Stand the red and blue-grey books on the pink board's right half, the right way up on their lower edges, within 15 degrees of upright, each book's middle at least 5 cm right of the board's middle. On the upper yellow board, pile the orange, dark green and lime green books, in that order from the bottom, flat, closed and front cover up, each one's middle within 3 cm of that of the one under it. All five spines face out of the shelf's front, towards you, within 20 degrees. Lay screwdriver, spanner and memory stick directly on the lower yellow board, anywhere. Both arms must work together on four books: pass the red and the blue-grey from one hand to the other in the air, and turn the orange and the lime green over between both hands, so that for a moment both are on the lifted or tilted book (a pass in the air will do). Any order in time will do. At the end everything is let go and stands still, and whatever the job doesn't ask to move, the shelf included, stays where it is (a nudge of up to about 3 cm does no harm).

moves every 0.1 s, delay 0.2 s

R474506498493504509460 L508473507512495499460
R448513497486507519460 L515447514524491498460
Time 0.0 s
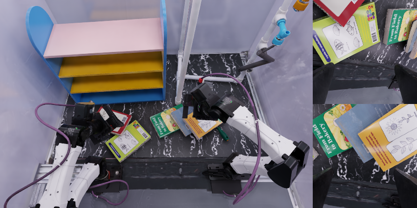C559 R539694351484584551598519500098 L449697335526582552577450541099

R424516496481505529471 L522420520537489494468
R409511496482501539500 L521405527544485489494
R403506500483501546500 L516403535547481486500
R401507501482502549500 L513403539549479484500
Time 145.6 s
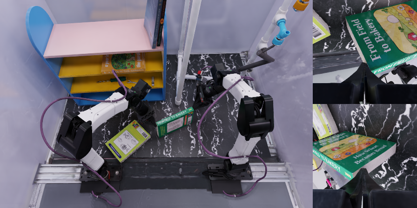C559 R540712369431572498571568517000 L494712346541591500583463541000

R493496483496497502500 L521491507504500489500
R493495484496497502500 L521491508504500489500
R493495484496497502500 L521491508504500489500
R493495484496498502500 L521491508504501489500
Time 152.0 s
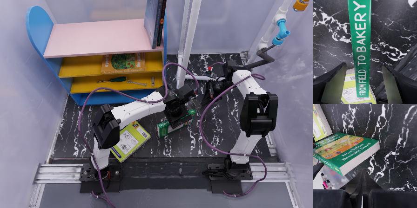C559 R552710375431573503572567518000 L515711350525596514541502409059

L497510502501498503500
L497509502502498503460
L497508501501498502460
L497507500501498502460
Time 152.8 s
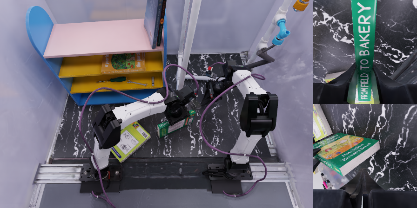C559 R552710375431573503572567518000 L515712350523596515542504410022

L499504500
L499504500
L498504500
L498504500
L498504500
L498504500
L498504500
L499504500
L498489500
L498474500
L492458500504501502490
L485442500509502503490
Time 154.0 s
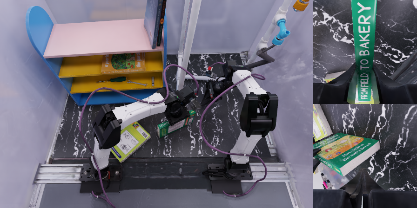C559 R552710375431573503572567518000 L515712350523596516543505410022

L471432500520505503490
L460426501528508504490
L449420502535510503490
L442417505539511504490
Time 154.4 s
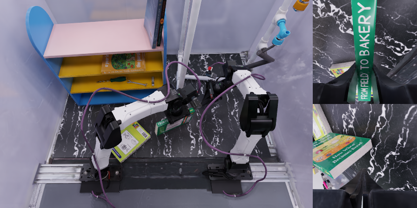C559 R552710375431573503572567518000 L511704350516596524540516410022

L440420510541510504490
L442425513542510505490
L444428515543510505490
L448426516544510504490
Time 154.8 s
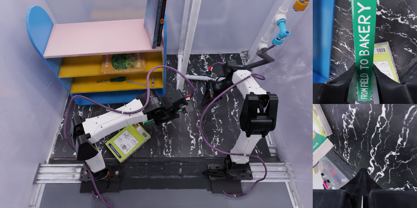C559 R552710375431573503572567518000 L495685348516585550529544415022

L450423517546509502490
L450420517547508501490
L449424520547507502490
L449427522547505503490
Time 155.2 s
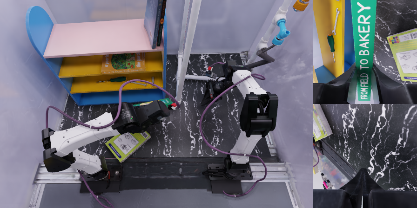C559 R552710375431573503572567518000 L482674348520569570516568429022

L453437528547502504490
L456445532547500505490
L463452534544497505490
L469453531541496504490
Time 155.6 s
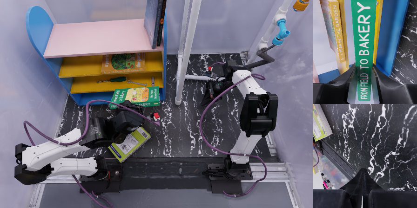C559 R552710375431573503572567518000 L466665353527538588503591459022

L480449523535497501490
L487447516530499497490
L494449509523501494490
L496452504518502492490
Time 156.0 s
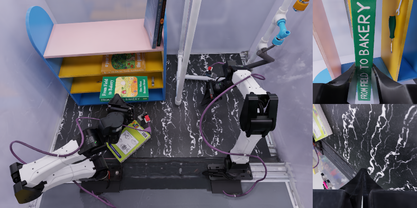C559 R552710375431573503572567518000 L457664361520518596492598484022

L497457501514501491490
L496460499513501491490
L495464499511501491490
L495466499510500491490
